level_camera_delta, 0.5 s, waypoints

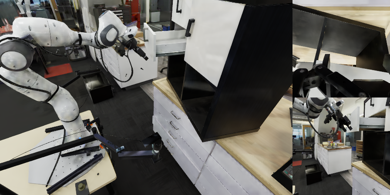R -14 380 907, 61 77 19, -41 9 91, 88. Camera 919, 0 62 78, 100 1 0

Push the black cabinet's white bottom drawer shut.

R499453510518502485500
